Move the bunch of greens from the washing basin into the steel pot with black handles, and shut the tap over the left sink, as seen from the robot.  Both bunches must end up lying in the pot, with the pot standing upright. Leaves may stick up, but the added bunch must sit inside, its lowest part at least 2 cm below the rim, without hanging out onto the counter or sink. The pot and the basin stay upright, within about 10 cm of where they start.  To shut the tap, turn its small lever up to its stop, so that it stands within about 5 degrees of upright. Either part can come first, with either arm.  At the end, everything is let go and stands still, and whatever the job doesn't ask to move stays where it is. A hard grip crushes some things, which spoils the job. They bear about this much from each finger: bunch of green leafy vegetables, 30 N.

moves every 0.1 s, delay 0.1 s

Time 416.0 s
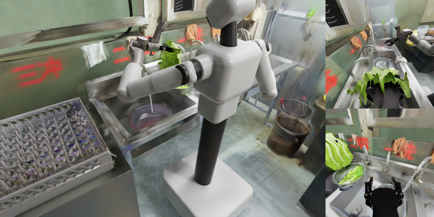C537 R607632599418526551552498585070e656653494 L522613558578529556557507418059e461621443

hold
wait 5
L501524502494500503490e501501504
L502567503483500508490e504504509
L503578500480501509490e506505511
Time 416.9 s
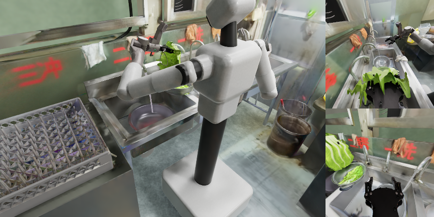C537 R607632599418526551552498585070e656653494 L522625559575539553557502418059e461621444

L504543498489501504490e503503506
L502510499
hold
hold
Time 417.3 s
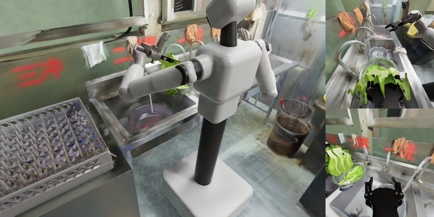C537 R607632599418526551552498585070e656653494 L522636559574547549557496418058e463622447

hold
L513504509500500501490e504500511
L539514529499501504490e514499537
L563522541498503508490e525496557
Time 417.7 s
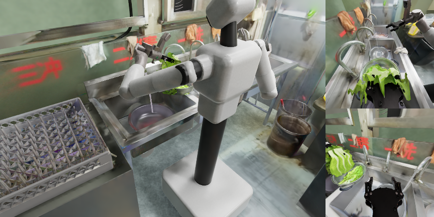C537 R607632599418526551552498585070e656653494 L525638562573548549558497418058e464621450

L559519533498504509490e524494550
L530509515499502505490e513496525
L506502504
hold
